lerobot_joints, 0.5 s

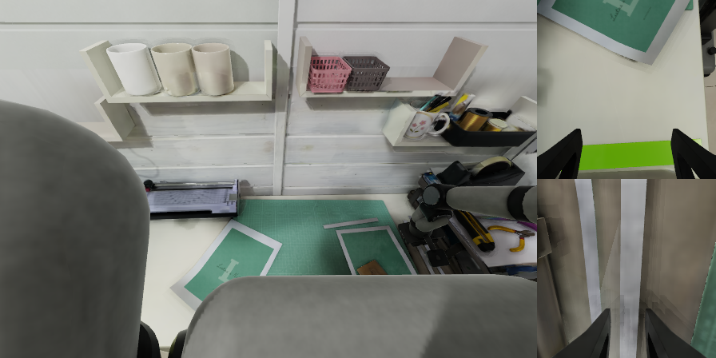R joints -45 54 -75 -69 -90 -43 -32, 385 -447 20, 0 -41 -91, 1 91 -41, 22. L joints -55 99 -74 -85 29 -42 -72, 298 428 270, -2 -54 -84, -100 2 1, 60. Torso joints 703. Base. Camera 62 60 656, 70 -1 -71, -1 -100 0
{"right_j1.pos": -45.2, "right_j2.pos": 54.2, "right_j3.pos": -74.8, "right_j4.pos": -69.1, "right_j5.pos": -89.8, "right_j6.pos": -43.5, "right_j7.pos": -32.2, "right_grip.pos": 25, "left_j1.pos": -54.6, "left_j2.pos": 99.4, "left_j3.pos": -73.9, "left_j4.pos": -85.1, "left_j5.pos": 29.4, "left_j6.pos": -41.7, "left_j7.pos": -71.5, "left_grip.pos": 66, "t1.pos": 702.6, "forward.pos": 0.0, "left.pos": 0.0, "turn_left.pos": 0.0}

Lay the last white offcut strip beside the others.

{"right_j1.pos": -46.1, "right_j2.pos": 54.9, "right_j3.pos": -75.5, "right_j4.pos": -71.7, "right_j5.pos": -87.5, "right_j6.pos": -44.0, "right_j7.pos": -33.8, "right_grip.pos": 26, "left_j1.pos": -54.6, "left_j2.pos": 99.4, "left_j3.pos": -73.9, "left_j4.pos": -85.1, "left_j5.pos": 29.4, "left_j6.pos": -41.7, "left_j7.pos": -71.5, "left_grip.pos": 67, "t1.pos": 702.6, "forward.pos": 0.0, "left.pos": 0.0, "turn_left.pos": 0.0}
